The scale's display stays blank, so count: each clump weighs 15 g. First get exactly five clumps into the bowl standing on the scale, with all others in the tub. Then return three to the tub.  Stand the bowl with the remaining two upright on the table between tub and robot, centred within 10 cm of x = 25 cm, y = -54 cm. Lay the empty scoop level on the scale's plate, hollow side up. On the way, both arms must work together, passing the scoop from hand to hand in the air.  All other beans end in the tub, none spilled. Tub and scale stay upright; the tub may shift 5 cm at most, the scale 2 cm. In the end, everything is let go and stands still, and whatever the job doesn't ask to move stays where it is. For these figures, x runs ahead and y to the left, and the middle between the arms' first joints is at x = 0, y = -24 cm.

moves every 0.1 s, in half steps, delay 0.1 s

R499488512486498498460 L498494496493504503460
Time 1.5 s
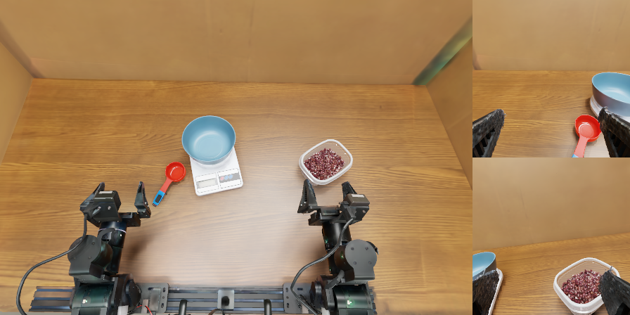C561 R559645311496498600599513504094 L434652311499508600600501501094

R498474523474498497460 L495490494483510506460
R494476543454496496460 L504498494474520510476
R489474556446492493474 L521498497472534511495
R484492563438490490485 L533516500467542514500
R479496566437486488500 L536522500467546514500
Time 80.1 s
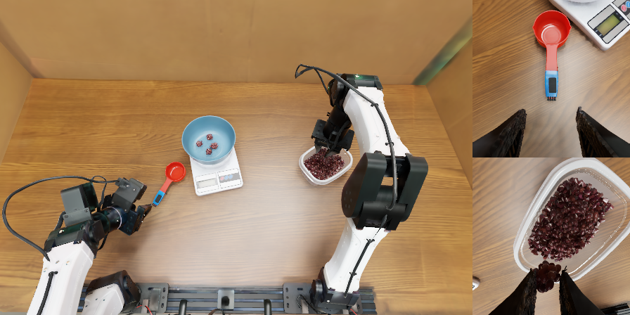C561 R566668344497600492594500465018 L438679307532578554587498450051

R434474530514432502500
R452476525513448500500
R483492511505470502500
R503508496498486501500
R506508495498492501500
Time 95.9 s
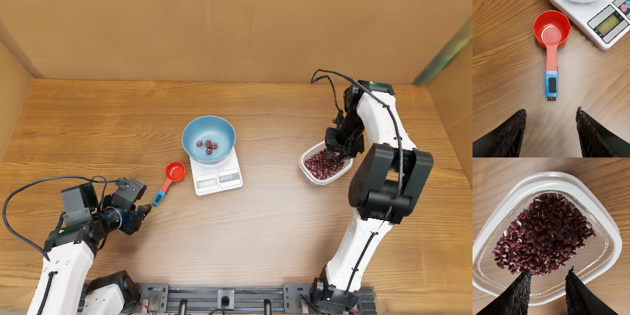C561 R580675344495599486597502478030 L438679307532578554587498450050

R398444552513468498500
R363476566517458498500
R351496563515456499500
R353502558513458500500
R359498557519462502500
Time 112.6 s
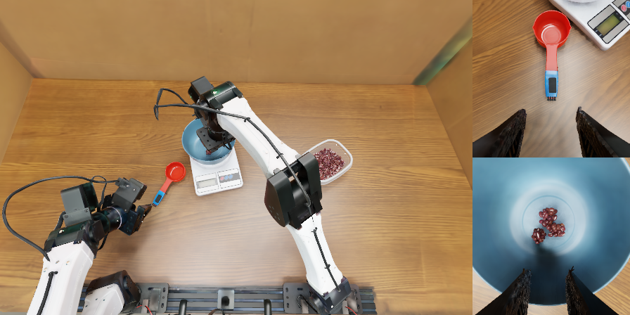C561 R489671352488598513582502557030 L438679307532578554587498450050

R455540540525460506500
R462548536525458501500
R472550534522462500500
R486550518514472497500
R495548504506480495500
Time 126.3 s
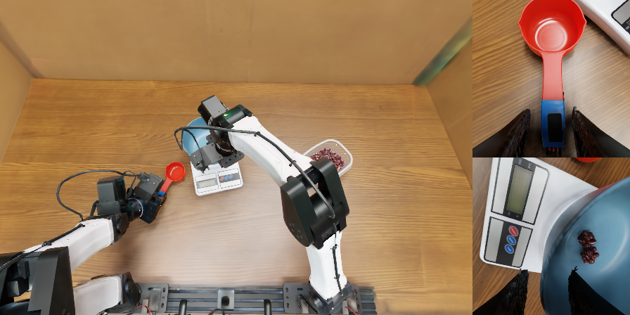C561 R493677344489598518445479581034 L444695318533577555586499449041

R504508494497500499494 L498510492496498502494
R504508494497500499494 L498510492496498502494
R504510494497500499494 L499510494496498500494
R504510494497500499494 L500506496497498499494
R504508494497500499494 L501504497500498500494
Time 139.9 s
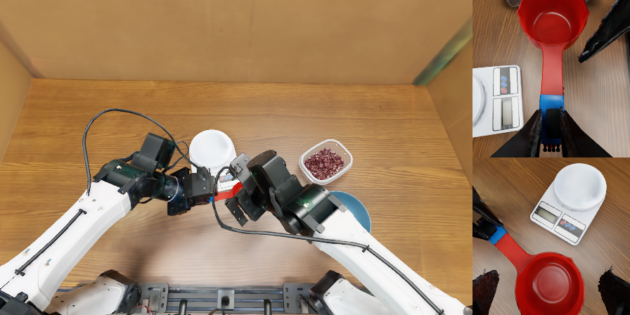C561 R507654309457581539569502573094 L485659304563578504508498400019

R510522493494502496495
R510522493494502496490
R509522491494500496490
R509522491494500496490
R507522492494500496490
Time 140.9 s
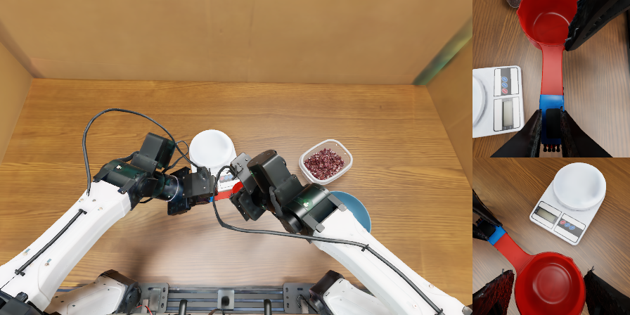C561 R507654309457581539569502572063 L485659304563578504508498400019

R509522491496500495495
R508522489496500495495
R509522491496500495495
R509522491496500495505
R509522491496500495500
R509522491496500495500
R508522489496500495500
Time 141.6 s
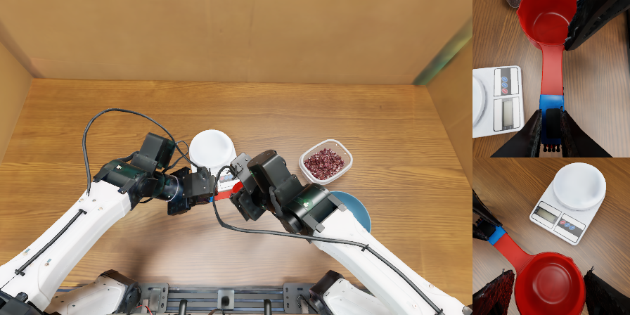C561 R507654309457581539569502572063 L485659304563578504508498400019

R509520491496500495500
R510516493
R510514493 L503496501
R510516493 L503496501
R510516493 L501496502
R510516493497500495500 L501496502
R510516493497500495500 L501496502
R510516493 L501496502
R510516493497500495500 L501496502
R510514493497500495500 L503496501
R510514493497500495500 L503496501
R510512493497500495500 L503496501
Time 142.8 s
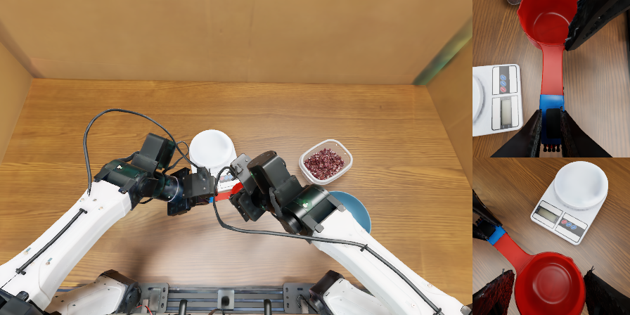C561 R507655309456581538570504572063 L484660304562578503509497400019

R510512493497500495500 L503496501
R510512493497500495500 L501496502
R510512493497500495500 L501496502
R510512493497500495500 L503496501
R509512496 L503496501
R507510497 L503496501
R505510497 L501496502
R505510497 L502496504502500499531
R506510499 L502496504502500499531
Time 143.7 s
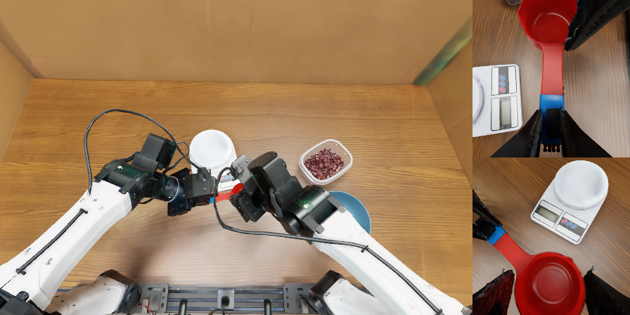C561 R508656308457582538570503571063 L485660304562578503508497400026

R495496504 L502496504502500499517
R487480511505498506500 L502496504
R485480510503498507500 L501496502
R484480508503498507500 L501496502
R484480508503498507500 L478440506513498494500
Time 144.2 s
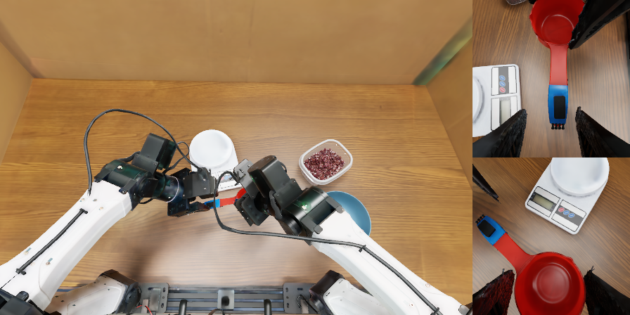C561 R510659307462585536570501571063 L485660304562578503508497400049

R484480508503498507500 L456386510524494490500
R484480508504498509500 L434368514529484491540
R484480508503498510500 L426382512528478493540
R475464535508500512500 L420448501510462497524
R464448564512500516500 L423492502502448499506
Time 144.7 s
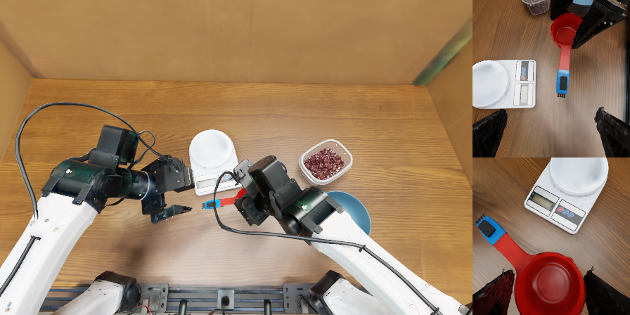C561 R511659307462585537571501571063 L472643304563576517521505402090

R457454603512502516500 L424506499496436497500
R452458630514504515500 L423512502494428496500
R452476643511504513500 L422506509495426498500
R452484648509502514500 L422506509493426499500
R449486647510502515500 L435508507493438499500
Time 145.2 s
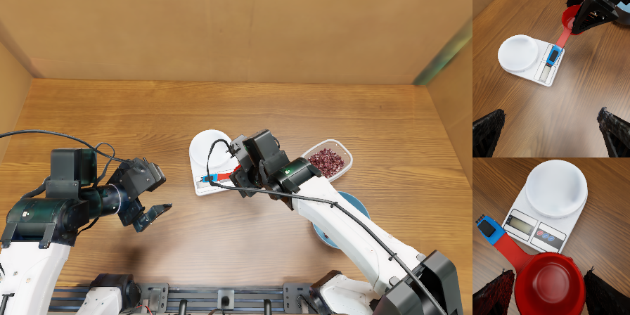C561 R508662328466585541575499566063 L458641303553573543558506419093

R445488640510502515500 L445510506493448499500
R441496622510502515500 L469526510487470500500
R439502612510502515500 L487540515479484502500
R432504589509500514500 L493536512483492502500
R423504575509498514500 L493528508488494503500
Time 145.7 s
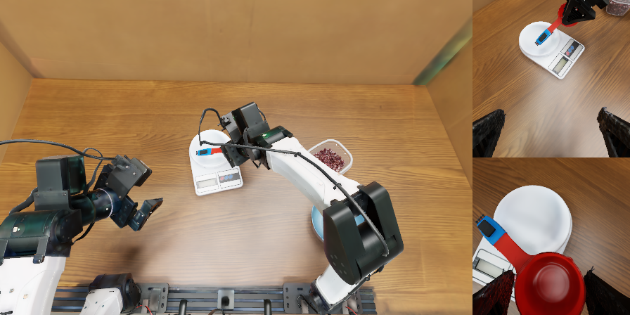C561 R502670350467584542578499563063 L452643305544575549575500434093

R435494563510500515500 L495514503495496504500
R447486557510502515500 L495508503
R471492532503504512500 L495508503
R488502517500504509500 L495508503
R489496514502502508500 L496508502
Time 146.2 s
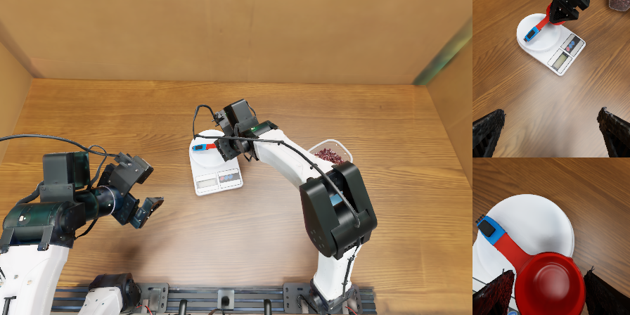C561 R498677357467585542579500562063 L452645305543577547576498435093

R484494512502502508500 L496508502
R484492512503502510500 L495508503
R482492513503500510500 L495508503
R482492513503500510500 L495508503
R483488515503500510500 L495508503
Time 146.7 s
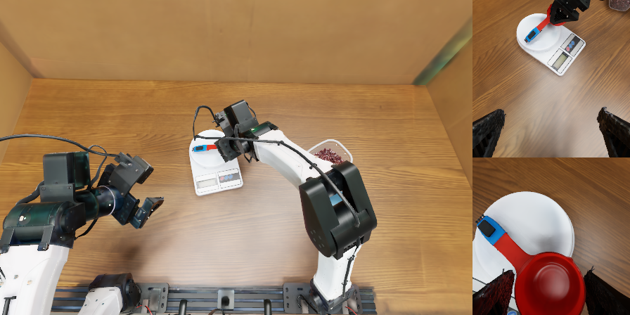C561 R498677357468585541579500561063 L452645305543577547576498435093

R483490515503500510500 L495508503
R483488515503500510500 L495508503
R483488515503500510500 L496506502
R483488515503500510500 L498506501
R483488515503500510500 L500504500
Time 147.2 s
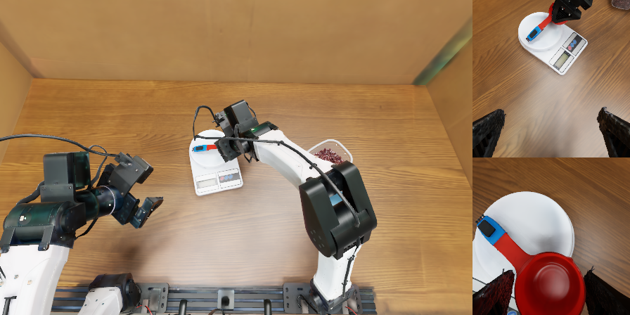C561 R498677357468585541579500561063 L451645305542578547576499435093

R483488515504500509500 L500504500
R483488515504500509500
R486488511502500508500
R486490509501500506500
R486488509501500506500
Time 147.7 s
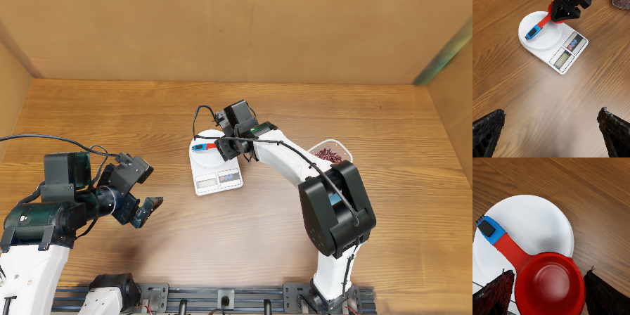C561 R498678358467584542579500561063 L451645305541578547576499435093

R486486509503500505500
R486486509503500505500
R486486509503500505500
R486486509503500505500
R486486509503500505500
R486486509503498505500
R488486508503498505500
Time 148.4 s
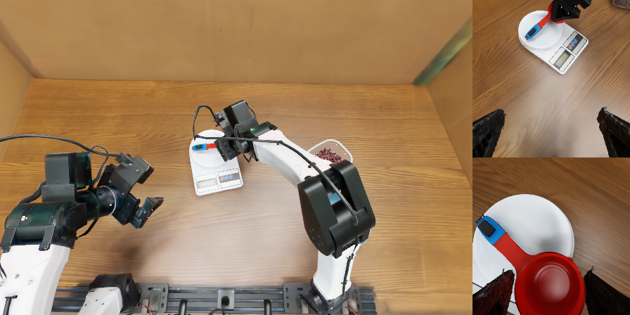C561 R498678358467584542580501560063 L451645305541578547576499435093

R489488505
R491490504
R491490504
R493500508507498505500
R492508511510498506500
R491522500507498505500
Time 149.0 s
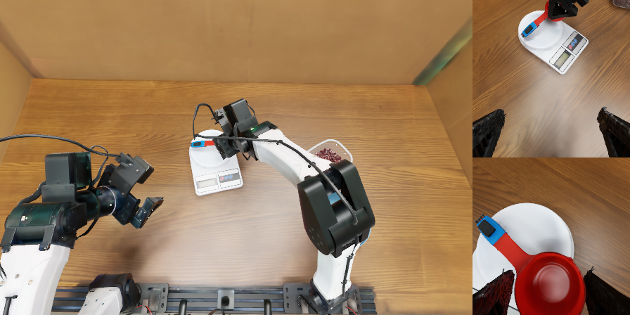C561 R496676360464581546580501561063 L451645305541578547576499435093

R496540482502496504500
R500536482
R506528486496498500500
R506518488495500498527
R503514488497498499527
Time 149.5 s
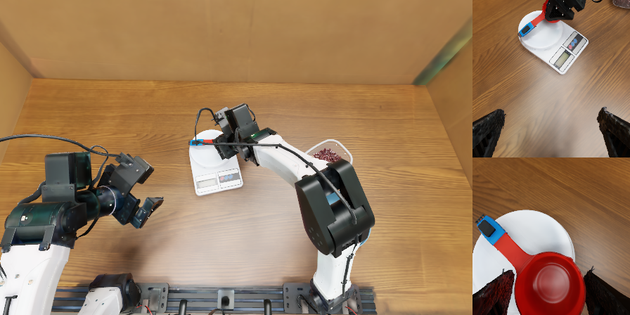C561 R495678361462578549579500561068 L451645305541578547576499435093

R503514488497498499515
R504516489
R505516487
R505516487
R504476489488500494500
R501434493482500491500
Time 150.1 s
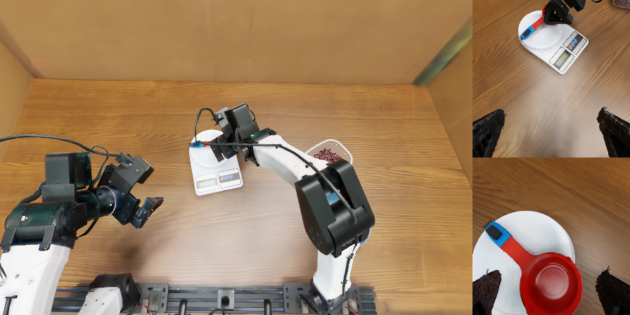C561 R496679360463579548579501561089 L451645305541578547576499435093

R510390488479500488500
R516368483480502490500
R529392468480502490500
R534408470483504493500
R529434477488504494500
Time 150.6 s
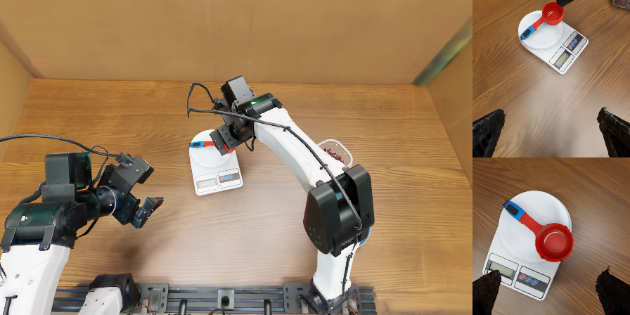C561 R501662353474592528581505559089 L451645305541578547576499435093

R520448486495502498500
R513486489495500498500
R510514488494500496500
R508516489
R506516490
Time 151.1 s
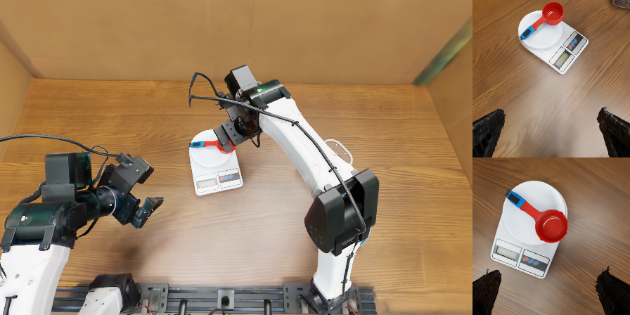C561 R504656350477594524582506558089 L451645305541578547576499435093

R506514490
R506512490
R506512490
R506512490
R506512490
R506512490
R505508493
R503504496
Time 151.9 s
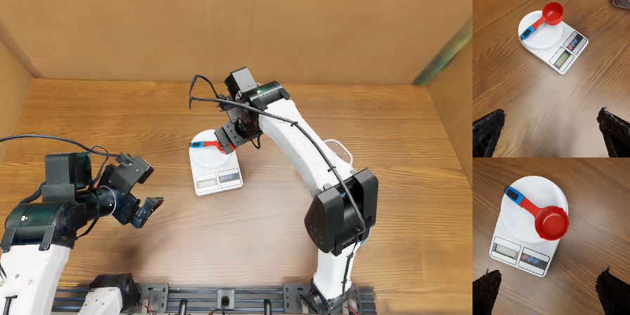C561 R504657349478595522582506557089 L451645305541578547576499435093

hold
hold
hold
hold
hold
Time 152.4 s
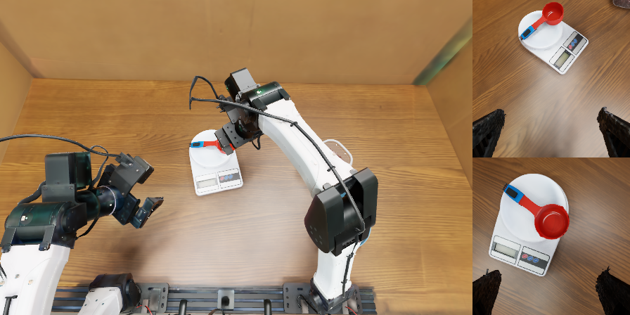C561 R505658349478595522582506557089 L451645305541578547576499435093

hold
hold
hold
hold
hold
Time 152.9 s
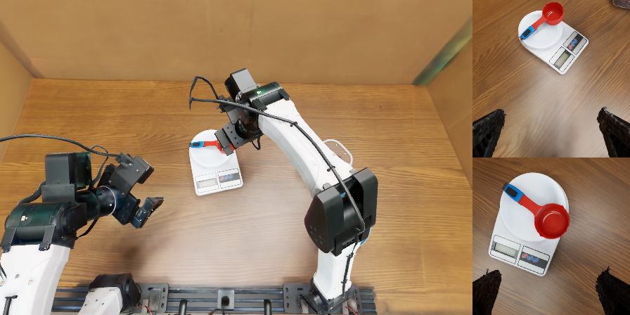C561 R505658349478595521582506557089 L451645305541578547576499435093

hold
hold
hold
hold
hold
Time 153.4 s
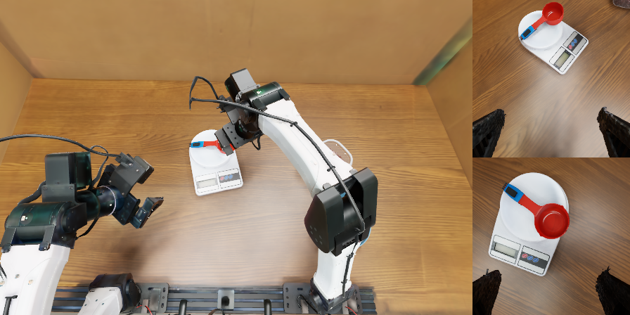C561 R505658349478595521582506557089 L451645305541578547576499435093

done
